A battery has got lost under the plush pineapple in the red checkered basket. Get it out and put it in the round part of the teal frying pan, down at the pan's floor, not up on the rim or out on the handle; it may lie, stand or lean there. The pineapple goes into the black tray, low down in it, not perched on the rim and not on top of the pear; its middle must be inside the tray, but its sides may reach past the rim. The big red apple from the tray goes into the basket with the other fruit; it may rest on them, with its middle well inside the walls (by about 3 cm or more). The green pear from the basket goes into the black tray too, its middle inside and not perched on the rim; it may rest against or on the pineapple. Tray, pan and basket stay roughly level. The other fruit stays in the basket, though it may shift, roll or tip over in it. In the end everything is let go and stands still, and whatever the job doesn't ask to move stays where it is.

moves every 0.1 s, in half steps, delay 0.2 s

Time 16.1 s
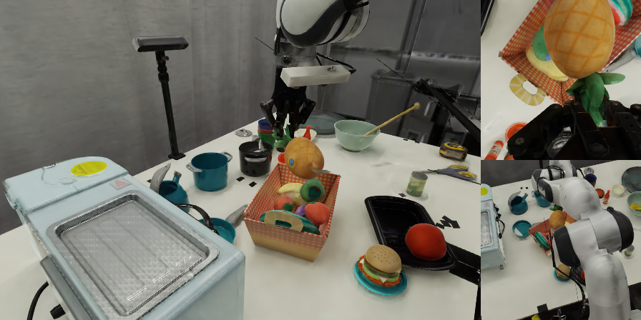C529 R529577408499600498407498465026e609472328

R608502486506468499490
R608498486506468499490
R607496487506468499490
R606496489506466499490
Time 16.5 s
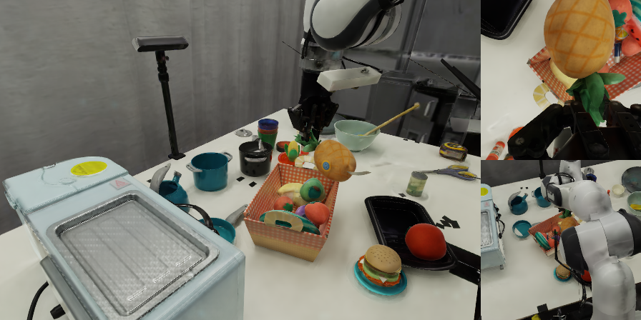C529 R543579405500600497413499450026e617465325

R605496491507466500490
R604496492507468500490
R604498492507466500490
R602498491504464501490
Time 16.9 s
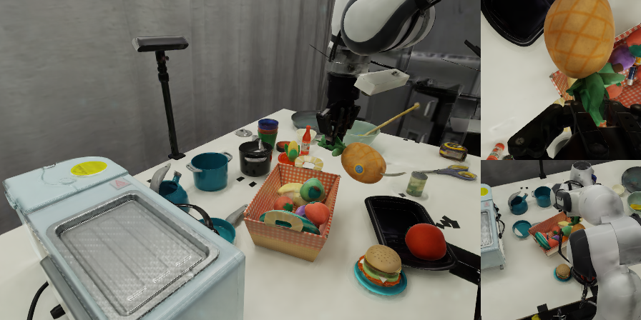C529 R558580403500600497422498437026e624459322

R601502493504460501490
R602506496507458500490
R596520497507466500490
R593534497507474500490
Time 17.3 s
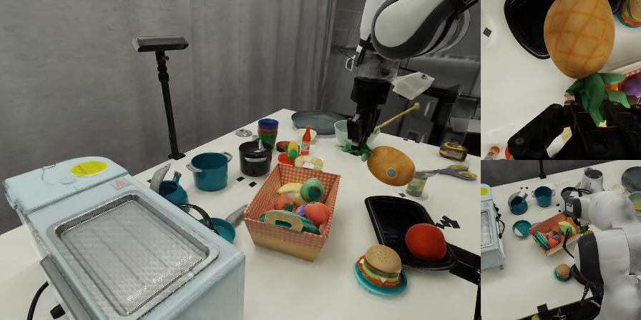C529 R573582400500600497436497423026e632455319

R572530500507482500490
R549546506507488500490
R527560511507492500490
R516576513506496499490
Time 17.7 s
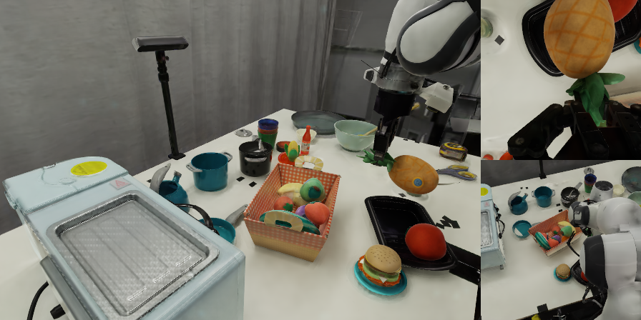C529 R584588398500600497444498417026e635454318

R507562519
R500566522
R495564526
R491562525
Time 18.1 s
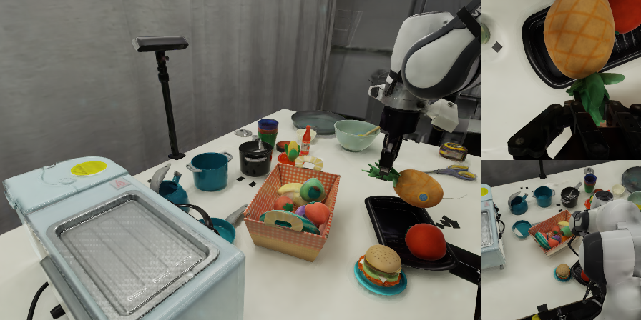C529 R588597396501600498446499416026e633455320

R492552523
R490544522
R489538524
R488532526
